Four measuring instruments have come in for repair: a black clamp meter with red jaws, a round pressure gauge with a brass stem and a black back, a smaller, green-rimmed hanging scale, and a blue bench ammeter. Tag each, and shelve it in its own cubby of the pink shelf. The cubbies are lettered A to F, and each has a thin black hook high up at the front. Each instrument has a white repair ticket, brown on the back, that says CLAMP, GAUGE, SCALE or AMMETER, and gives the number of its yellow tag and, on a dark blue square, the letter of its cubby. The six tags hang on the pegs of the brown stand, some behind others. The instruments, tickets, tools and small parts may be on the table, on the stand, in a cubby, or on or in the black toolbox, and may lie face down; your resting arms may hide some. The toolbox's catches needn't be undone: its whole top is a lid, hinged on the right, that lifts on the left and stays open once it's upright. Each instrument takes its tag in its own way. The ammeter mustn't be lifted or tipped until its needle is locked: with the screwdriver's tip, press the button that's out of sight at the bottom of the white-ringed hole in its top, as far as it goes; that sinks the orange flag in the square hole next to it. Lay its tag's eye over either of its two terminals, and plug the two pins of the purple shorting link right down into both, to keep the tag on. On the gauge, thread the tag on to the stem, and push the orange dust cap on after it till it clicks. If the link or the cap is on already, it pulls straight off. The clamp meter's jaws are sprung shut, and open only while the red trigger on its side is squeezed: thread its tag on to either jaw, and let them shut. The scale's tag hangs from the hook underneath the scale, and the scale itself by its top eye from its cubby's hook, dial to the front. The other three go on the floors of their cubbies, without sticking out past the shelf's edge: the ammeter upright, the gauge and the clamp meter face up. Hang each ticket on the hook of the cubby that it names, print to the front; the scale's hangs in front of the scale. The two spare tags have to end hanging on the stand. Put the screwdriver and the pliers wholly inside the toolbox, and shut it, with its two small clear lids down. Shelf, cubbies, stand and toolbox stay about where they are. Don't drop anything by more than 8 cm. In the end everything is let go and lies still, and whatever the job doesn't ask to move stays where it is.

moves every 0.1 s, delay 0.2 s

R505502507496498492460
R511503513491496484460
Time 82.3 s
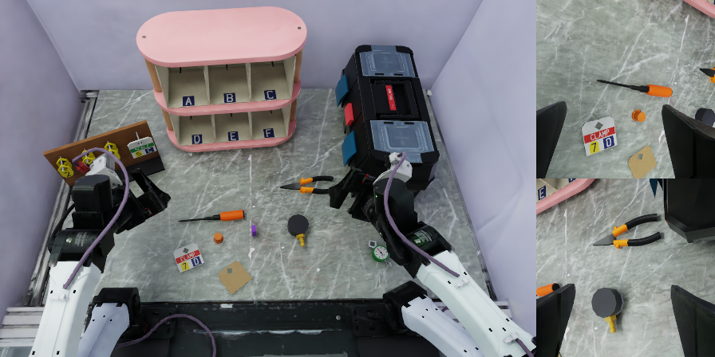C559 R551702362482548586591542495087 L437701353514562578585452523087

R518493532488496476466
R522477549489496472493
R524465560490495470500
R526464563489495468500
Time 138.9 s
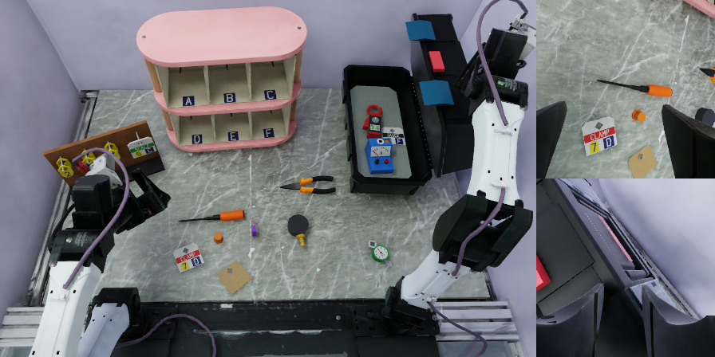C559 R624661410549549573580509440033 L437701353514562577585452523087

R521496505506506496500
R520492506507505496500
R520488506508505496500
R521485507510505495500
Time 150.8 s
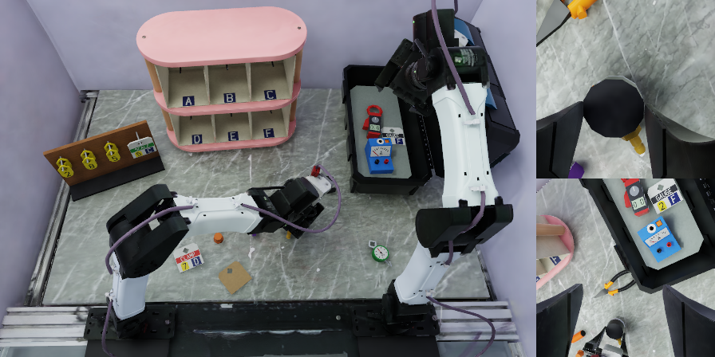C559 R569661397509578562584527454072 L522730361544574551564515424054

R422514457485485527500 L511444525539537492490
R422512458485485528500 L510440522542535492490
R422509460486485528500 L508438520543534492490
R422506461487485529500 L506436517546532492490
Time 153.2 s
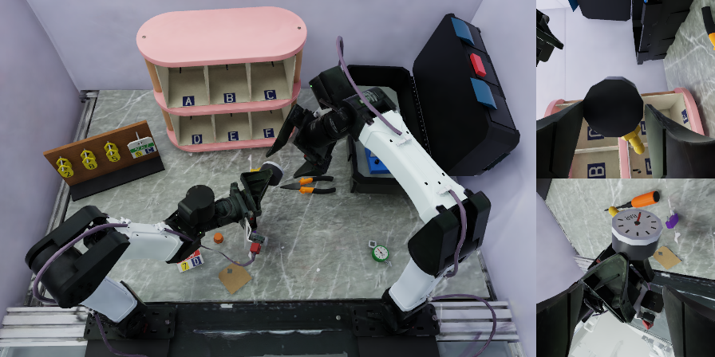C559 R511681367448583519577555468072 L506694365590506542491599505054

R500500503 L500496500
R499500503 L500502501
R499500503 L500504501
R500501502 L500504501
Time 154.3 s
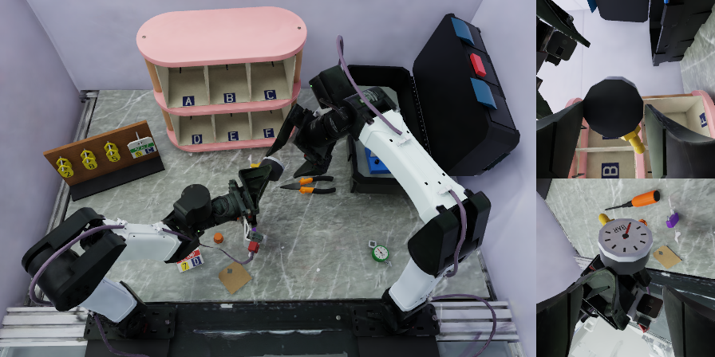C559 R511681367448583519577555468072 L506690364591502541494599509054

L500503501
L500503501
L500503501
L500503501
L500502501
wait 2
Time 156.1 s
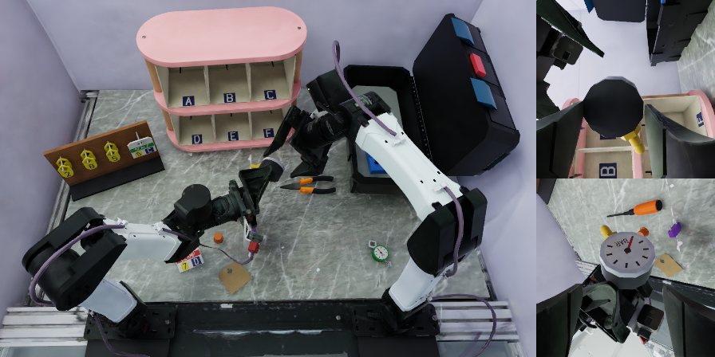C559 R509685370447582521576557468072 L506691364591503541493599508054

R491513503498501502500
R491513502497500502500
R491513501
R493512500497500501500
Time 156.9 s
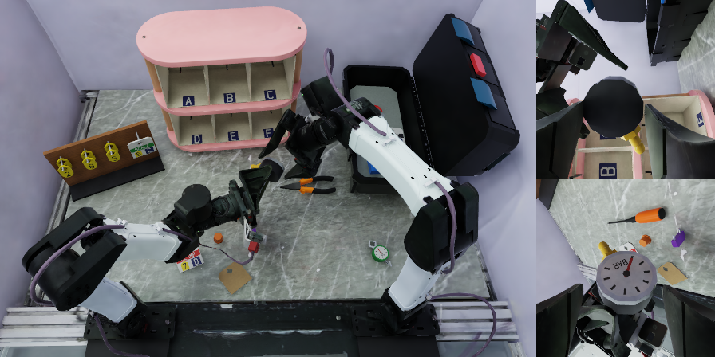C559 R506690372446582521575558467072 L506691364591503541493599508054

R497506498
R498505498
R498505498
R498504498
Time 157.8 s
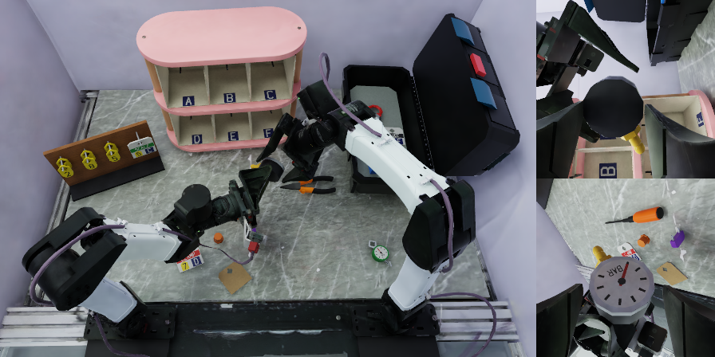C559 R505692371446582519575557466072 L505691364591503541493599508054

hold
hold
hold
R500499500500500500460
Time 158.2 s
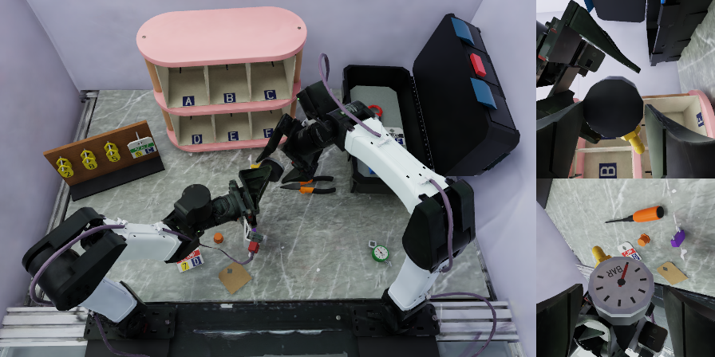C559 R505692371446582519575557466072 L506691364591503541493599508054

R500499500500500500460
R500499500500500500460
R500499500500500501460
R500499500500500501460
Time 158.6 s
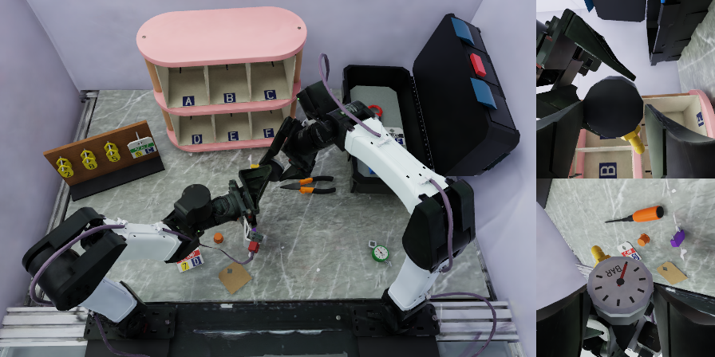C559 R505693371446582519575557466054 L505691364591503541493599508054

R500499500500500501460
hold
hold
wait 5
R500498500
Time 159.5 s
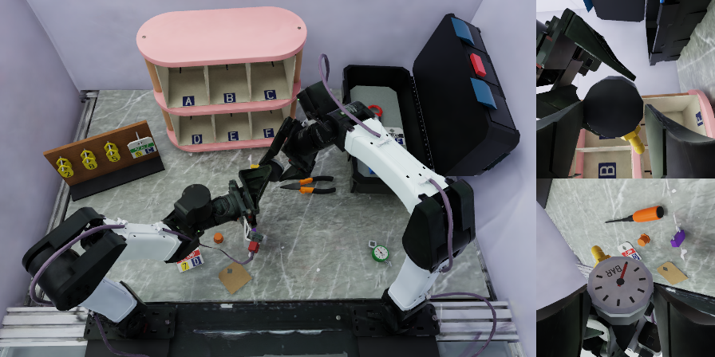C559 R505693371446582519574557465054 L505691364591503542493599508054

hold
R500498500
hold
R500498499
R500498499
R500498499
R500498499
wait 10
L500499499501500500514
L500499499500500500511
L500499499500500500511
R501500502 L500504499
R502502504501502497490 L499507498
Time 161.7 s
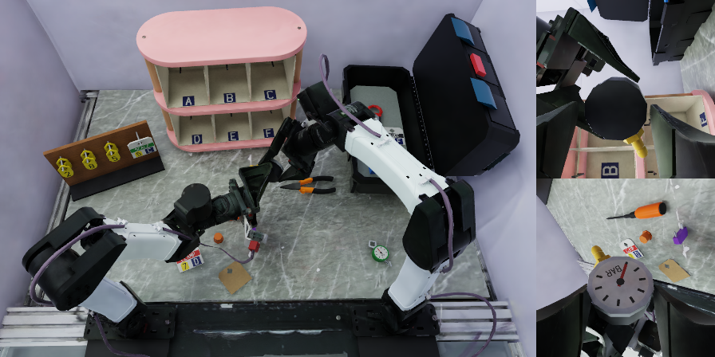C559 R504692370443581517573559466054 L506689365591501542495599510065

R503503504501502497490 L499508498
R503503505501502497490 L493510492498502502500
R503502504501502497490 L486512486497503503500
R503502504501502497490 L479512484497503503500
R502501503 L477508485497502502500
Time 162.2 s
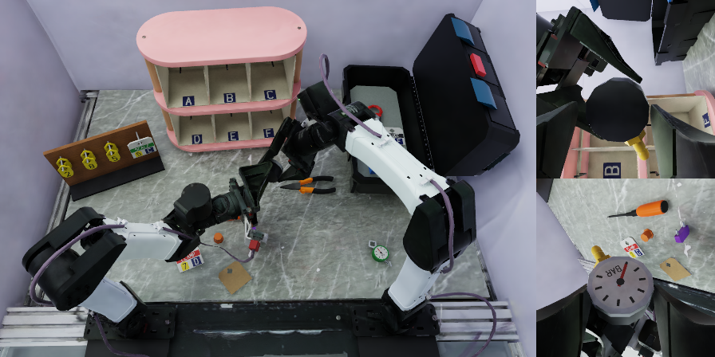C559 R505692370444581518574558466054 L505690364591501541494599509065

R501501502 L480508488497502502500
L484514489496502503500
L487517491496501504500
L488516492496501504500
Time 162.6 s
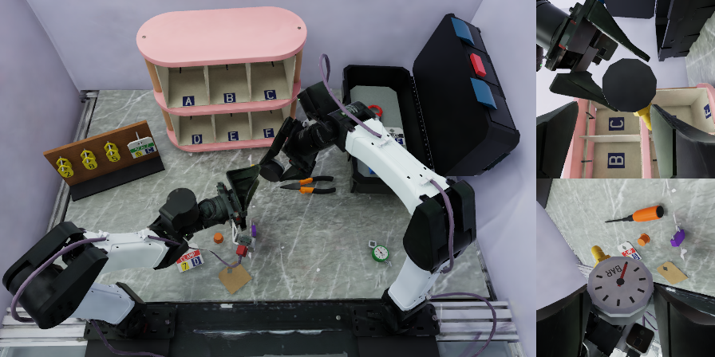C559 R505693371446582519575557465054 L498687361591499541496599511065

R498499500 L489514494496500503500
R498499500 L489512494497500503500
L489513495497500503500
L491514495496500503500
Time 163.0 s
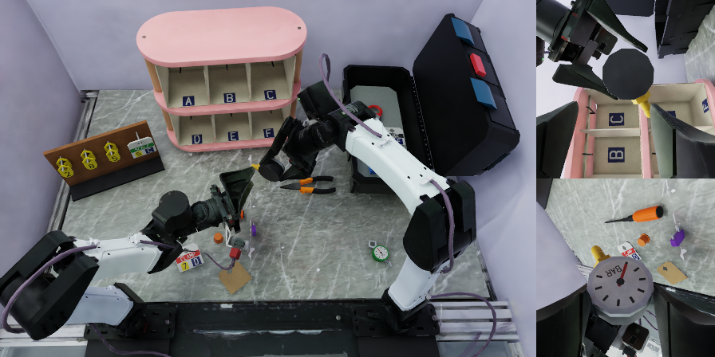C559 R505692371446582519574557465054 L495687360591499542496599511065

L493515496496501503500
L496516496496501503500
L497516496496501504500
L497516496496501504500
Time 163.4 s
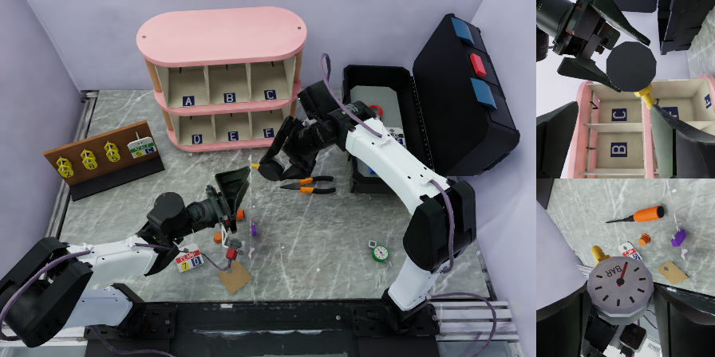C559 R505692371446582519574557465054 L494687360590498543497599512065

L498515496496501503500
L498513497497501503500
L499509498498501502500
L499505500
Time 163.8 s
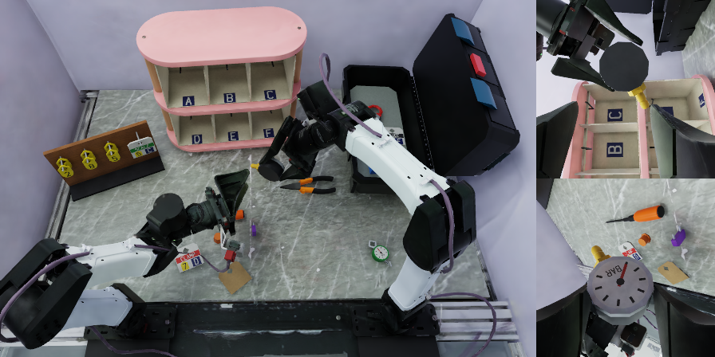C559 R505692371446582519574557465054 L493689359591501542495599510065

L500502500
hold
hold
hold
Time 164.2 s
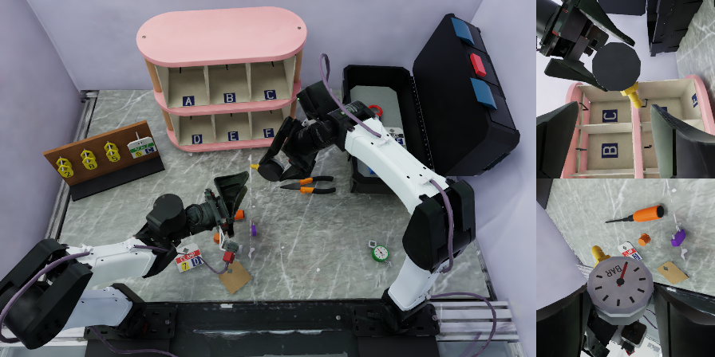C559 R505692371446582519574557465054 L493690359591502542494599508065

R499497504511495501490 L498507491498497502500
R499493508522491502490 L496514481496494505500
R499490505533487504490 L497514458494494503500
R501486499541485506490 L498507443494494501500
R502479497547484507490 L493503448491490497477
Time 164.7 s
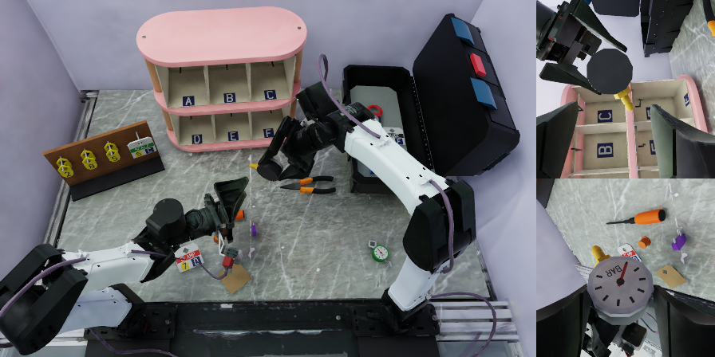C559 R505694371445580523576560474054 L493693352591505541491599506065

R501474500551483509490 L485504463487485495477
R499473503552483509490 L471515504479475494483
R498476503552483509490 L461526534472469493500
R497476501552482509490 L450528555469465490500
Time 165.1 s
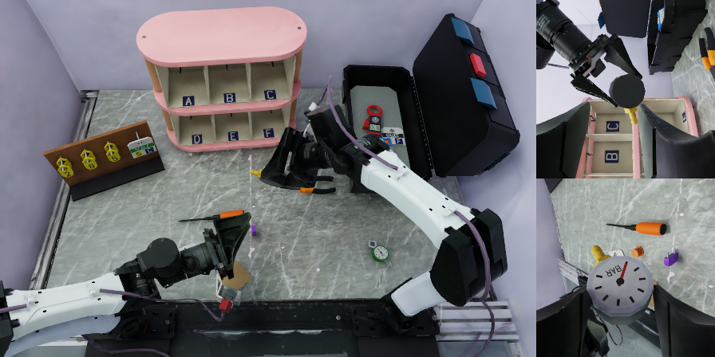C559 R506691366434564539573568510054 L494689332592499540499600503042

R497474499553481510490 L446526557468465485500
R497471497554481511490 L444519551471468479500
R497468495555481511490 L444514545473471475500
R499467494556481511490 L441511540476472472500
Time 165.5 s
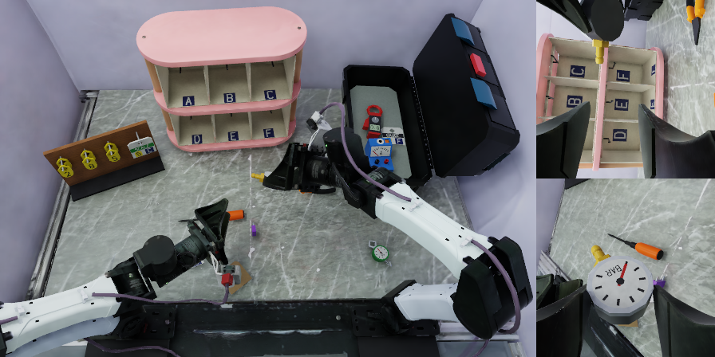C559 R507690363422540549563559551054 L476697351570508571515596475042

R501466494557482511490 L441511536477474471500
R503466494555484512490 L440509531481475469500
R505467495553486513490 L440507528483476467500
R508471496543491511490 L438504525487476466500
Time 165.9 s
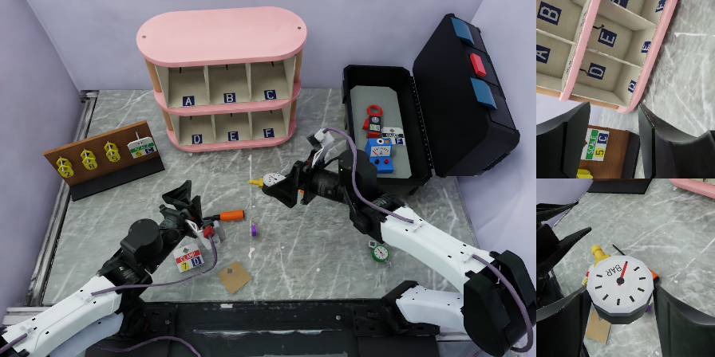C559 R506688360413518545548540578054 L457700363547510588543584468042

R509478497533494508490 L437502524490476465500
R508483497523498505490 L435500521494475465500
R507487499516500504490 L433495520498474465500
R506492501512501503490 L431489516503473465500
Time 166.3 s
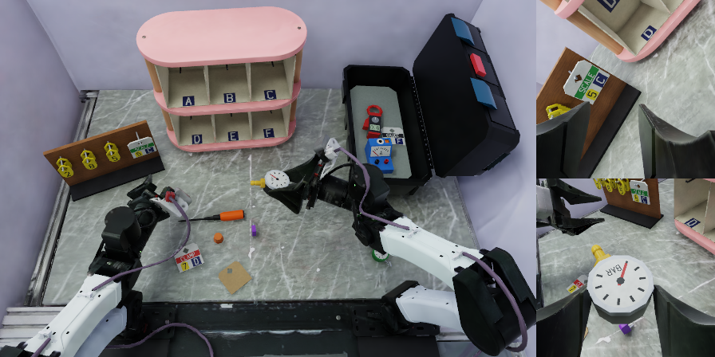C559 R506684359408498539538518591054 L430707370516516597577560478042

R506495501509501502490 L429485515507472466500
R507498501507502501490 L428481512510472467500
R507500502506502501490 L427481510512472469500
R506499502505502501490 L430484507513473470500
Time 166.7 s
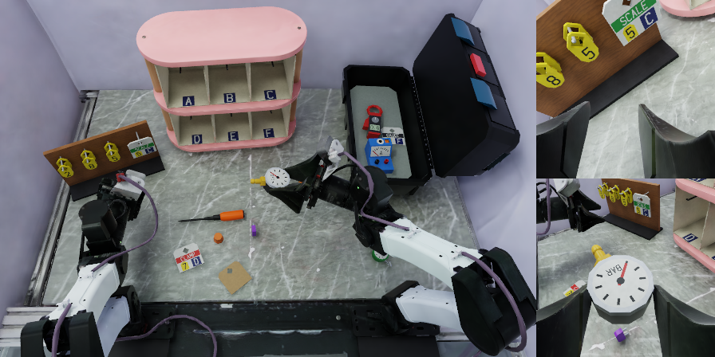C559 R506682358408495538537514592054 L409712371490521597593536502042

R504496502505501501490 L434487505513473471500
R502495501503501501490 L447487505512479478500
R501497500 L456485506511483486500
L473481508510491494500
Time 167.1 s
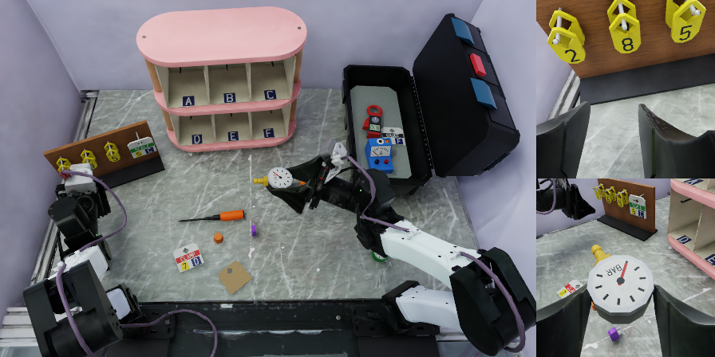C559 R508682359408492539539510592054 L386716370464526590593507535042

L485479509509495498500
L491478509508498501500
L493477509508499502500
L493478509508499502500
